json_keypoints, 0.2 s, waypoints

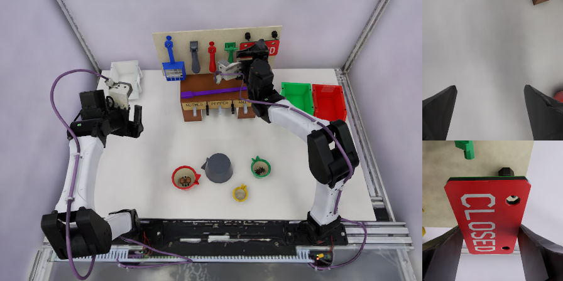R 548 -124 303, 100 8 -2, 2 2 100, 64. L 315 310 205, 68 -19 -71, -25 -97 1, 79. Camera -166 14 957, 49 3 -87, 1 -100 -3
{"right": {"points": [428.5, -134.3, 305.0, 547.3, -125.4, 260.8, 548.7, -123.4, 344.6]}, "left": {"points": [232.8, 332.0, 290.0, 302.5, 261.9, 205.9, 327.1, 357.3, 204.6]}}

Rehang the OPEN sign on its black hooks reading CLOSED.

{"right": {"points": [432.6, -139.8, 309.1, 552.5, -132.9, 274.7, 552.4, -133.1, 343.8]}, "left": {"points": [231.0, 330.5, 286.3, 300.2, 260.6, 201.6, 325.2, 356.3, 200.8]}}
